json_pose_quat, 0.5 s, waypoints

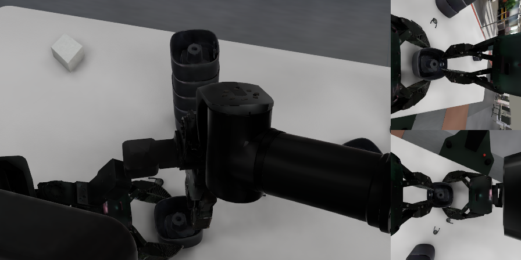R 420 -40 50, -5 13 -99, 92 39 1, 27. L 410 -18 8, 32 -75 -57, -92 -39 0, 81. Camera -13 -144 951, 55 13 -83, 23 -97 0
{"right": {"position": [0.420, -0.040, 0.050], "rotation": [0.054, -0.553, -0.831, -0.040], "gripper": 0.027}, "left": {"position": [0.410, -0.018, 0.008], "rotation": [0.255, 0.739, -0.490, 0.385], "gripper": 0.081}}

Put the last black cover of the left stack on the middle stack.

{"right": {"position": [0.428, -0.068, 0.083], "rotation": [0.062, -0.563, -0.823, -0.047]}, "left": {"position": [0.414, -0.018, 0.022], "gripper": 0.040}}
